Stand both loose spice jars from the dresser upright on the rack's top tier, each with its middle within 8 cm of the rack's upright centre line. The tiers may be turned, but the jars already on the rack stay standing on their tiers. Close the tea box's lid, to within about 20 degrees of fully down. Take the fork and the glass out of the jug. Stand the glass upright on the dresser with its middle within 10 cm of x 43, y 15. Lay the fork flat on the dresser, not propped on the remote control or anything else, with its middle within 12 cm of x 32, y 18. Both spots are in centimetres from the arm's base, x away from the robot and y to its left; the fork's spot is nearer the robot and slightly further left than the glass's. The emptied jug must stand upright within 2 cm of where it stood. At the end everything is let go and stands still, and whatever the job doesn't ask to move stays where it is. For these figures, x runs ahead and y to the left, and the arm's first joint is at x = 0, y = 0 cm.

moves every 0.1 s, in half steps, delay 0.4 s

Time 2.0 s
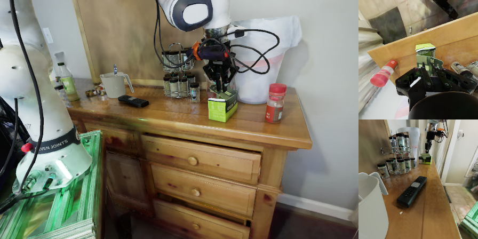C528 R532564417512598514424500565021e425442378

R501496507
R501496507
R500498506
R498498504
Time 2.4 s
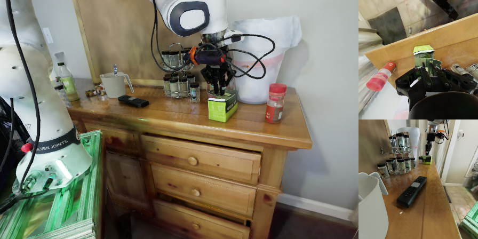C528 R531565417512598514424500565021e425442378

hold
hold
hold
hold
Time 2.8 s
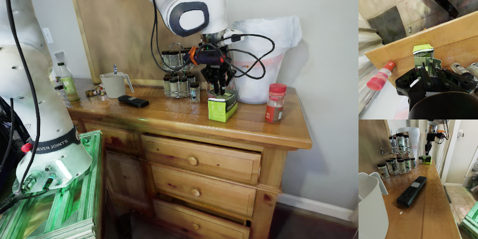C528 R531565418513598515425500566021e425442378

hold
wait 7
R499476501
R497452503
R479428533504482496536
